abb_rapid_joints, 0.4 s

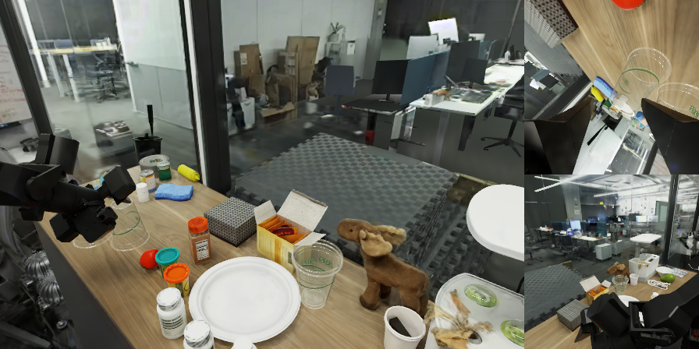R joints 36 116 68 9 8 140, 440 295 131, 70 33 -63, -71 42 -56, 57. Camera 223 -361 510, 65 61 -44, 68 -73 -1
MoveAbsJ [36.5,116.2,68.0,8.8,8.5,140.3], vmax, fine, tool0;
g_MoveTo 56.9;

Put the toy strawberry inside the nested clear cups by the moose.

MoveAbsJ [38.0,117.6,75.0,-7.0,19.2,112.1], vmax, fine, tool0;
g_MoveTo 56.0;
